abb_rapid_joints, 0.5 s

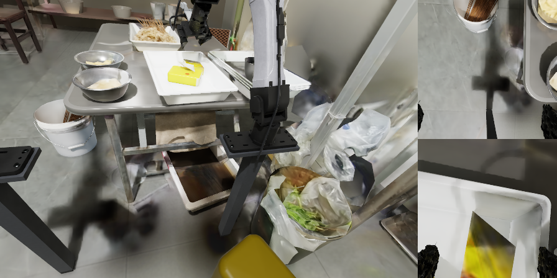R joints 12 118 94 -30 4 -6, 525 -213 117, 58 4 -81, 24 -96 12, 81. L joints 13 77 98 -85 6 10, 271 358 312, 45 0 -90, 2 -100 1, 94. Camera -334 -31 342, 71 -28 -64, -26 -96 13
T_ROB_R: MoveAbsJ [11.6,118.5,93.9,-29.9,3.9,-5.8], vmax, fine, tool0;
T_ROB_R: g_MoveTo 80.9;
T_ROB_L: MoveAbsJ [12.8,77.0,97.8,-84.6,5.7,9.7], vmax, fine, tool0;
T_ROB_L: g_MoveTo 94.0;

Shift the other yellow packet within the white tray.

T_ROB_R: MoveAbsJ [9.9,110.4,87.6,-36.9,-11.1,-30.2], vmax, fine, tool0;
T_ROB_R: g_MoveTo 80.4;
